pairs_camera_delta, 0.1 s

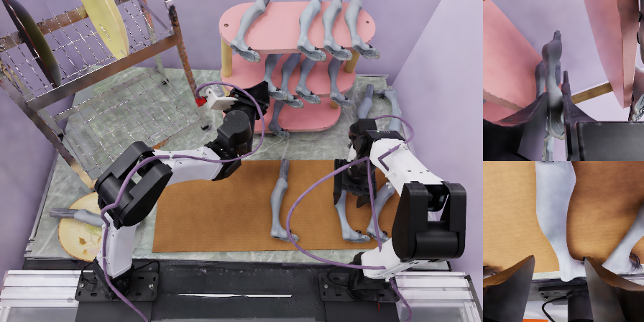R 292 109 967, -2 48 88, 99 15 -6, 58. L 50 -193 912, 11 -91 39, 41 -31 -85, 18. Camera 944, 3 -52 -86

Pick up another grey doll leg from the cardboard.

R: position x=-1 y=+1 z=+3 rotation rx=+0.0 ry=-0.1 rz=+0.1 grip=-1 | L: position x=-2 y=-1 z=+0 rotation rx=+0.3 ry=-0.5 rz=-0.1 grip=-18
